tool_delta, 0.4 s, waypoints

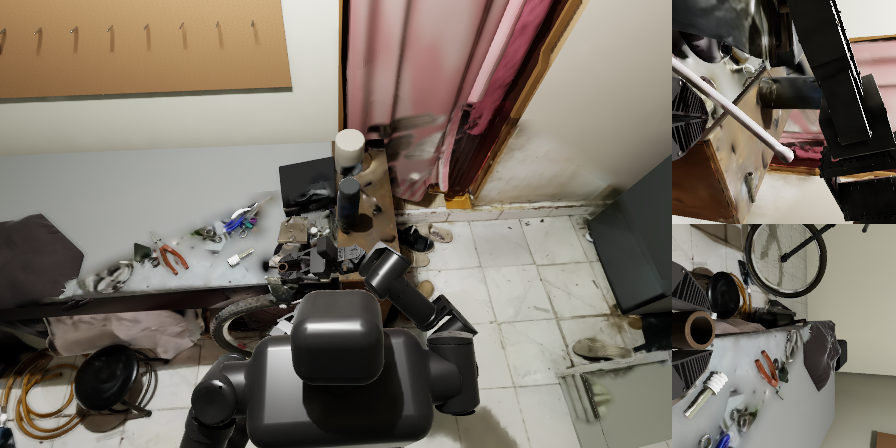R -159 1002 415, -95 31 -2, -2 0 100, 30. L -82 1095 344, 48 15 87, 88 0 -48, 0. Camera 1175, 0 87 49, 100 0 0

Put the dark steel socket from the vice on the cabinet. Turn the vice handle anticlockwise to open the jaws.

R507500498500500500470 L501500482500501500500
